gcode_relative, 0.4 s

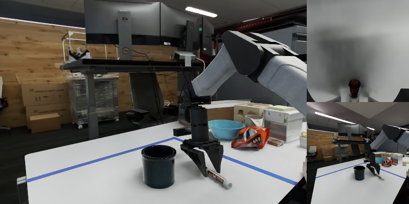R 377 -116 17, -13 4 -99, -21 -98 -1, 50. Camera 54 342 311, 80 -59 -14, -60 -80 -2

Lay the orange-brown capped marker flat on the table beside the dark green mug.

G91 G1 X3.9 Y-0.8 Z71.3 A-0.1 B0.2 C0.0 S73.8
